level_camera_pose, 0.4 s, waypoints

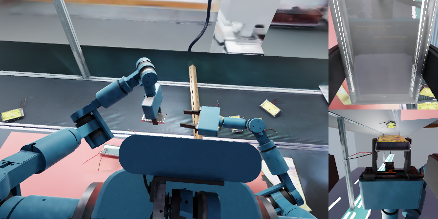R 108 740 563, -96 17 24, -25 -3 -97, 72. L -22 754 578, 15 99 -5, 24 1 97, 58. Camera 953, 1 77 64, 100 -2 0
R527685391404517524475497403072 L495689394515599495524501597058

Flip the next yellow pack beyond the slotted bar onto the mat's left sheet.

R529684390404517523476496403072 L465697389510599497522501598046
